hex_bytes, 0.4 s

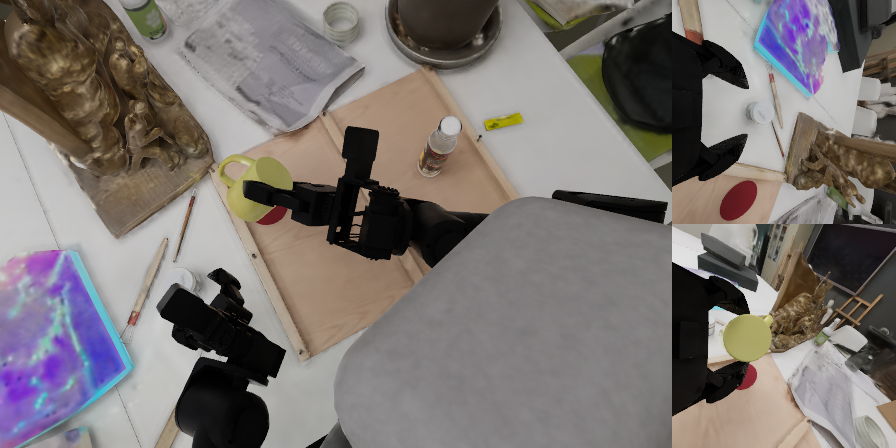R -128 714 261, -74 51 44, 64 72 26, 79. L -266 819 77, -59 70 39, 55 0 84, 84. Camera 898, 0 97 26, 100 0 0

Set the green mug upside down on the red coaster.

7B189D8B363D84D6A5753800800800800800800165
